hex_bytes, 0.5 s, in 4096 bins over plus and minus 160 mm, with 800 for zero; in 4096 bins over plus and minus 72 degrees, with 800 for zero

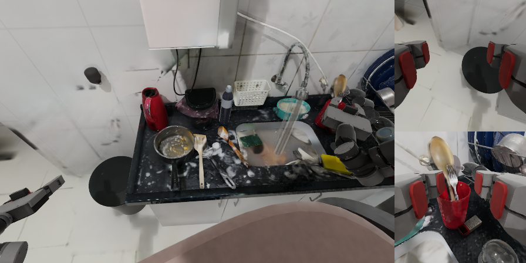R 666 586 629, 55 29 78, 81 1 -58, 60. L -636 748 312, -32 68 66, 90 0 43, 106. Base. Head -24 52. Camera 766, 0 78 63, 100 0 0

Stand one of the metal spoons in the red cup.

7D17F67417E28007FA6DF800800800800800800000800800801800800
